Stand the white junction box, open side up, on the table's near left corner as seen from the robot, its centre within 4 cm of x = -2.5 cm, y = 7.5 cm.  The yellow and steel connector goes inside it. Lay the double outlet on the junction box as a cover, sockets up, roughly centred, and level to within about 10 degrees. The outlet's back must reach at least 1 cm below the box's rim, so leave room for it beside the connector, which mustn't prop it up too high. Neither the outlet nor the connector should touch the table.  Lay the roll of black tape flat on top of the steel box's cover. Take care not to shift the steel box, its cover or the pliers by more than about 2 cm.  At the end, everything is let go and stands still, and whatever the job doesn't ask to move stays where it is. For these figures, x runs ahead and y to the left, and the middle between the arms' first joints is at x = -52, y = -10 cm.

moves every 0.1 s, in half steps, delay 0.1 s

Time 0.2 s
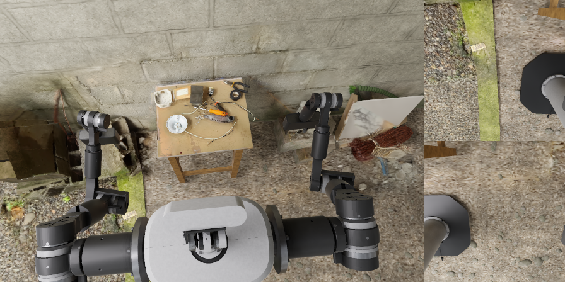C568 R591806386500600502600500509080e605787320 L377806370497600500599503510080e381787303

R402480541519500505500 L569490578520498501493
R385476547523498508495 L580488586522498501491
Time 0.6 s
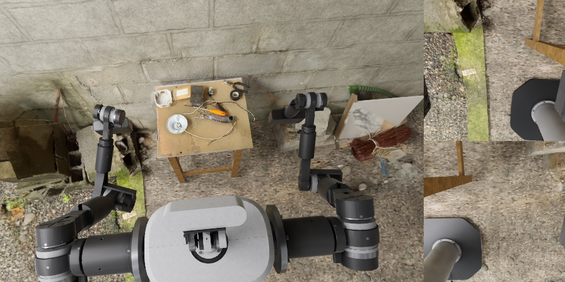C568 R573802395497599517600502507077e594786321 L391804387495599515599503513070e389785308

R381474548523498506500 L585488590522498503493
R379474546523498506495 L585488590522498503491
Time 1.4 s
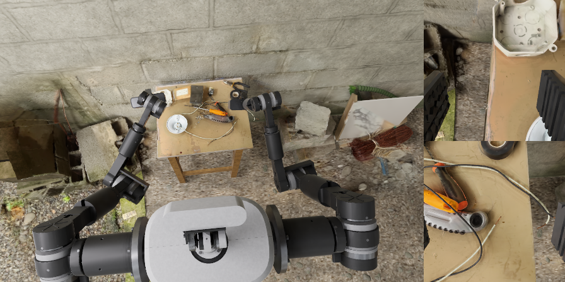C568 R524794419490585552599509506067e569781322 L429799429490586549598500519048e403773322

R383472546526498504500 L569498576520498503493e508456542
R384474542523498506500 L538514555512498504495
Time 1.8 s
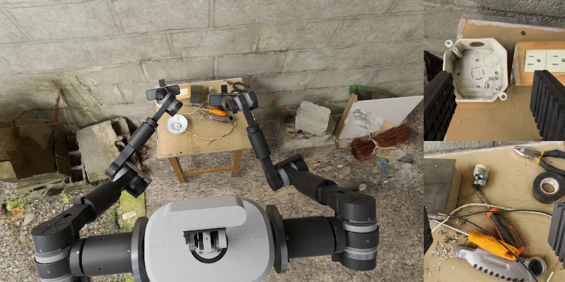C568 R502790429488574566599511506065e561777323 L440801441489581558598499520042e406767327

R431490524510498504500e499472530 L497540508e474490512
R466500521508498499500 L485522504
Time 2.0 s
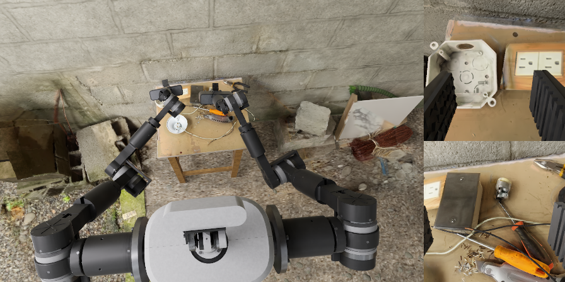C568 R496789431486572568599513507065e559775324 L442804442490580559598498519042e405766328

R486512512 L490506500
R493506503 L494502501
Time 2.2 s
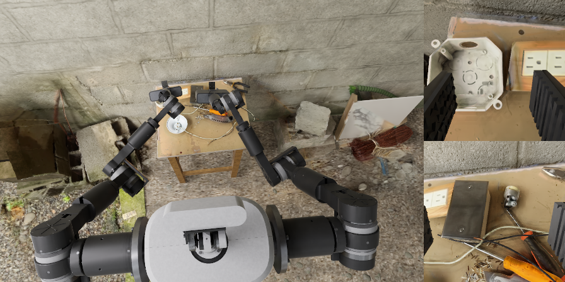C568 R493790433486570570599513507065e559773326 L441806442489580558598499519042e403766329

R494496499e510494512 L494502501e489492508
R494492499e508494511 L494500501e489492508
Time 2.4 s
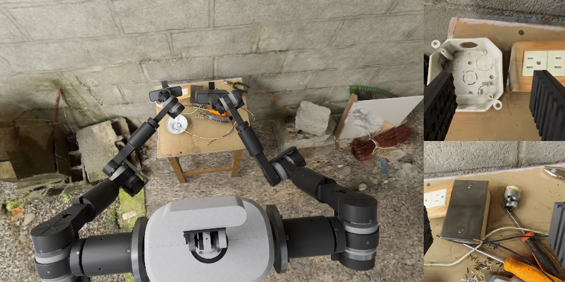C568 R493791433486570570599513507065e560773326 L441806442489580558598499519042e403766329

R498492502 L494498501
R494494497
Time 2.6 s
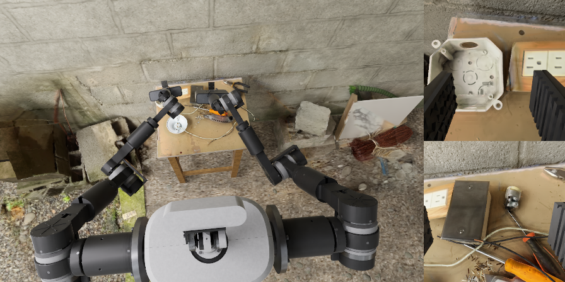C568 R493791434486570570599513507065e561773327 L441806442489580558598499520042e402765329

R494494497
R496496499
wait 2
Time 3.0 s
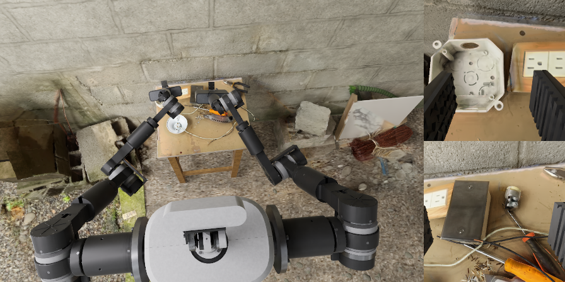C568 R493791434486570570599513507065e561773327 L440806442489580558598499520042e402765329

hold
hold
R509520509501502504491 L500524510494498499494
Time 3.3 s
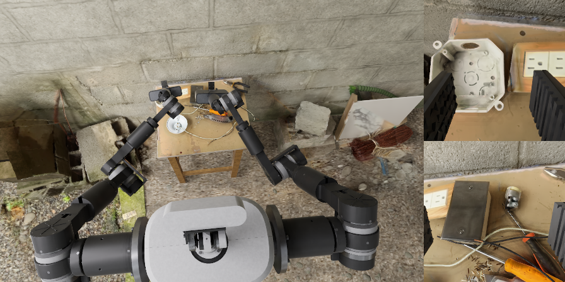C568 R493791434486570570599513507065e561773327 L440806442489580558598500520042e402765330

R517542521503504509491 L503544521490498498494
R531578533502508514486 L505564531486498498488
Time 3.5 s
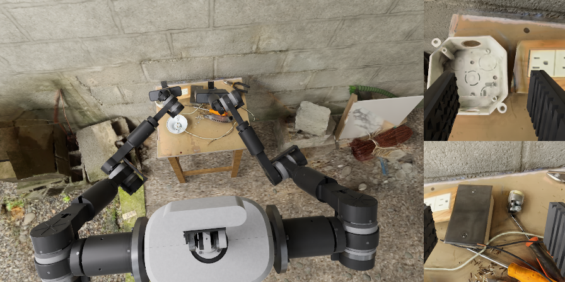C568 R492792435484568571599515508058e561774327 L440810443488582556598500520038e403763331

R538598542503512517488e544526491 L508576538482498497490e541418549
R534596540502510512490e535514499 L506566527486498498493e536422542
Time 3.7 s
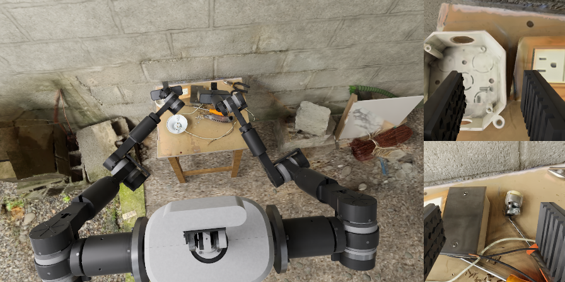C568 R495800439482566573598521505049e564776326 L441818447489585551598500521030e406758334

R522578540503506507494 L497550520494500501500
R507556533 L501544508
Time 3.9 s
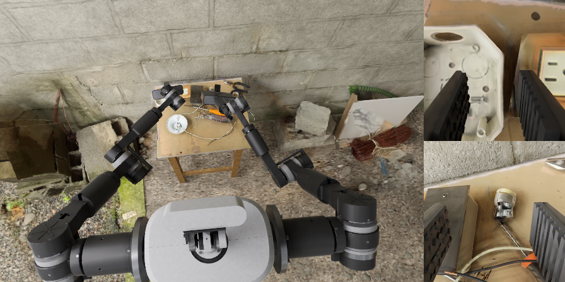C568 R498811445481564574597526502043e567777326 L440826450490587548598500521026e411750338

R498542528 L502536500
R495518517 L502518500498500500475
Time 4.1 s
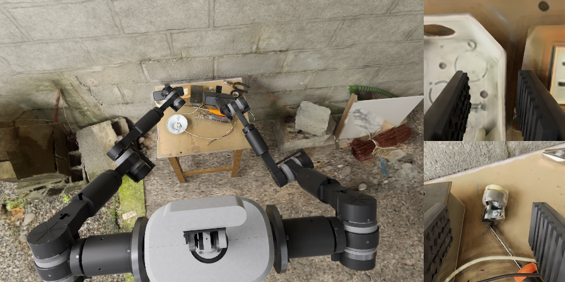C568 R499816447482565574597525501043e567777326 L440829450490588547598500521026e413748339

R497504504 L500506498498500500475
L502498500500500500491
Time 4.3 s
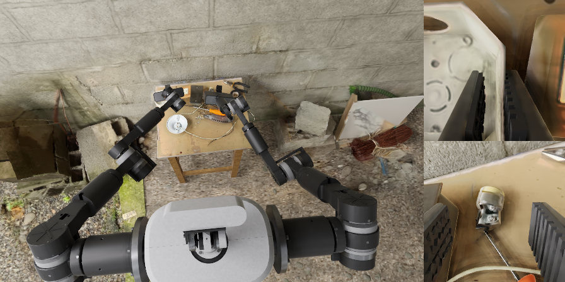C568 R500817448483565574597525501043e567776327 L440830450490588547598501521002e414747339

hold
hold
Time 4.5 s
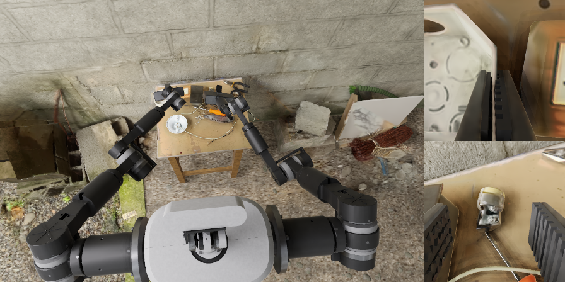C568 R500817448483565574597525501043e567776327 L441830450490588547598500521002e414746339

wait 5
R491506521 L501478496500504500499
R482512540 L502456490500510500499
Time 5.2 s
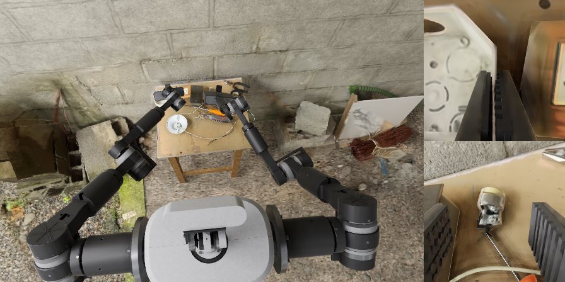C568 R499818449483565574597525501043e566775328 L441829450490588547598500520002e413747339

R478514549 L501442482502516500499
R476518551 L500438472500522500499
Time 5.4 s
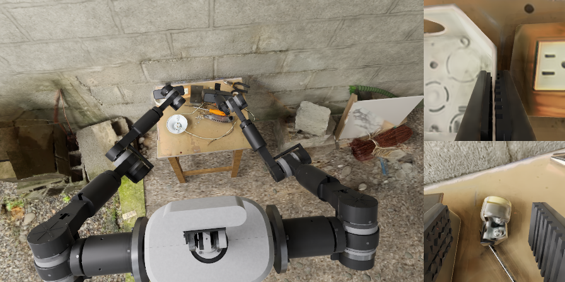C568 R497820453483565574597525501043e563771331 L442823449492588547599500516002e409751338

R484526536 L509454445500534498499e409550475
R491534521e485454532 L514466423502544498499e398556468
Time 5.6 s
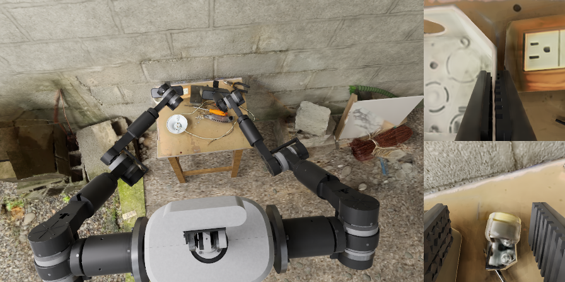C568 R495822458483564575597525501043e560765335 L444817445497588548600500506002e402756336

R498536512e492464525 L510488400502554502499
R501530508 L518494387500560500499
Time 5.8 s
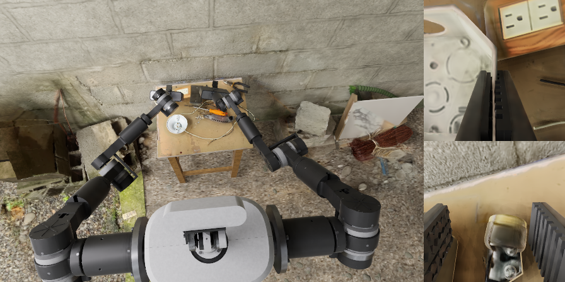C568 R495826460483565574597526500043e558761338 L446813436506588548599500487002e391762332

R499526504 L515498383500562500499
R498524500 L508498386500560502499e427542448
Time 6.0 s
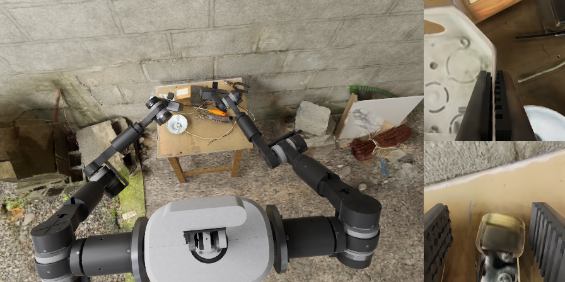C568 R495829461483564574597525501043e557758339 L449812424517587545594500465002e382767327

R498512500498500502468 L499502389500560502499e433534449
R498504500498500502468 L499502391500560498499
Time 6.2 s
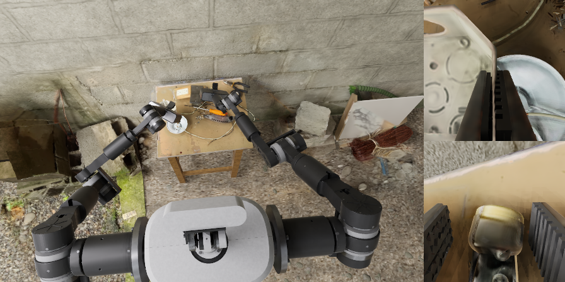C568 R495832461482565574597526500028e556756340 L450812408529588538579501439002e372772321

R502500500500500500483 L486504395500558500499
R502500500500500500483 L482504398500560502499
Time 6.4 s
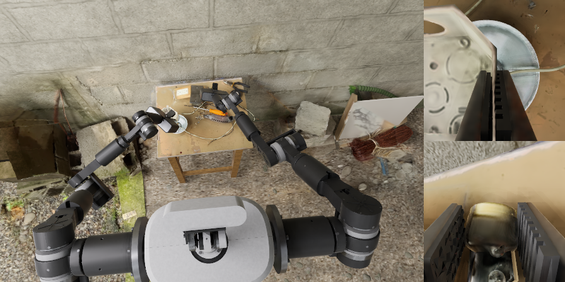C568 R495831461482565574596526500028e556756341 L450812397537588531564500423002e364772317

R502500500500500500483 L477506399500560502499e441504464
L473506401500558502499e449506464
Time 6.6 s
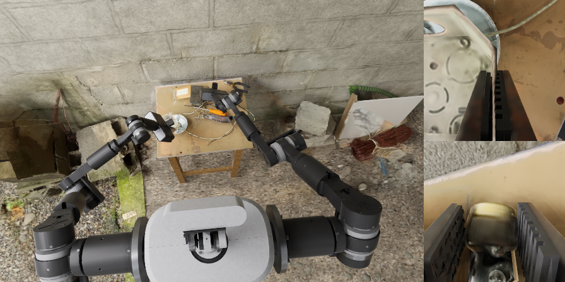C568 R494831461482565574596527500028e556756340 L448813386542588522543501410002e358772314

L480514410498552500499
L480520422500548500499
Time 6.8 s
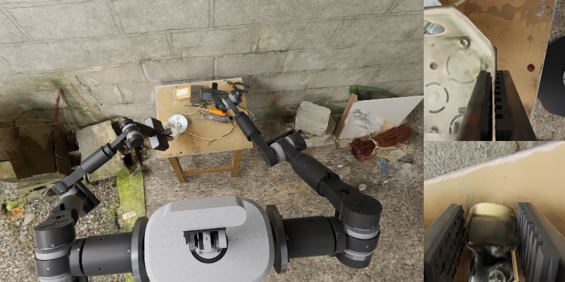C568 R494831461482565574596526500028e556756340 L447813379545588514529501404002e354772312

L486540449500530500499
Re505492507 L490558472500514502499e503528470
